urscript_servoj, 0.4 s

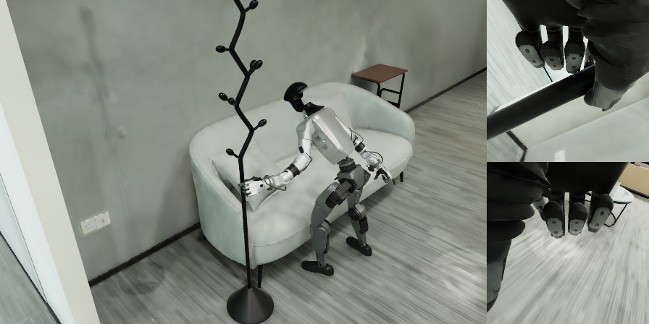R joints 5 -11 -12 88 62 3 0, -364 -214 574, 17 -2 -99, 99 3 17, 91, tips -27 -51 133, -35 -166 122, -3 -86 83, 11 -90 81, 23 -97 75. L joints -18 40 57 45 -24 -19 -5, 146 546 841, 100 -5 0, 5 100 -1, 14, tips 6 88 130, 6 117 135, 9 90 84, 21 93 81, 32 98 73. Camera -759 1975 1915, 46 -74 -49, -86 -51 -3
servoj([0.0874, -0.1924, -0.2150, 1.5415, 1.0764, 0.0609, 0.0010]) # right
rq_move(0) # right
set_thumb([-0.027, -0.051, 0.133]) # right
set_index([-0.035, -0.166, 0.122]) # right
set_middle([-0.003, -0.086, 0.083]) # right
set_ring([0.011, -0.090, 0.081]) # right
set_little([0.023, -0.097, 0.075]) # right
servoj([-0.3216, 0.7067, 0.9980, 0.7938, -0.4175, -0.3272, -0.0818]) # left
rq_move(217) # left
set_thumb([0.006, 0.088, 0.130]) # left
set_index([0.006, 0.117, 0.135]) # left
set_middle([0.009, 0.090, 0.084]) # left
set_ring([0.021, 0.093, 0.081]) # left
set_little([0.032, 0.098, 0.073]) # left

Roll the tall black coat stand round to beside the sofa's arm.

servoj([-0.3022, 0.7061, 1.0052, 0.7445, -0.4244, -0.2821, -0.0724]) # left
rq_move(151) # left
set_thumb([0.003, 0.077, 0.136]) # left
set_index([0.004, 0.126, 0.138]) # left
